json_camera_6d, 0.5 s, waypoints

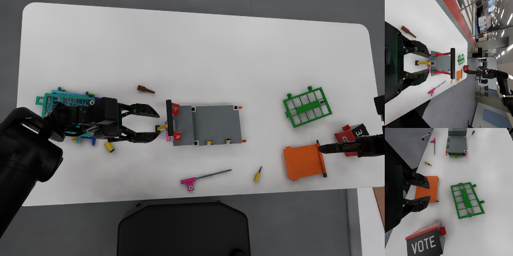R 410 63 860, -51 12 85, 85 -6 52, 27. L -97 -9 752, 76 4 65, 7 99 -16, 41. Camera 843, 18 -16 -97
{"right": {"position": [0.410, 0.063, 0.860], "rotation": [-0.110, -0.992, 0.069, 0.854, -0.059, 0.516], "gripper": 0.027}, "left": {"position": [-0.097, -0.009, 0.752], "rotation": [0.644, -0.166, -0.747, 0.074, 0.985, -0.155], "gripper": 0.041}}

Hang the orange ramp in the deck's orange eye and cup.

{"right": {"position": [0.444, 0.066, 0.875], "rotation": [-0.163, -0.979, 0.124, 0.864, -0.081, 0.496], "gripper": 0.028}, "left": {"position": [-0.097, -0.009, 0.753], "rotation": [0.644, -0.166, -0.747, 0.073, 0.985, -0.155], "gripper": 0.041}}
